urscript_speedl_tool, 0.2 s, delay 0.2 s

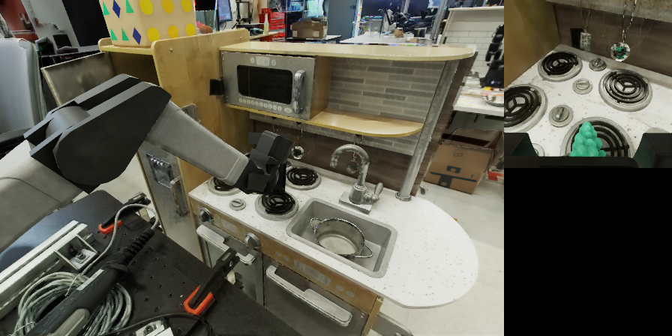R 30 419 545, 13 49 86, 99 1 -16, 36. Camera 580, -2 54 84, 100 4 0

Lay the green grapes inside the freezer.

speedl(in_tool([0.033, -0.151, -0.053, 0.01, 0.02, 0.01]), a=5)
rq_move(149)
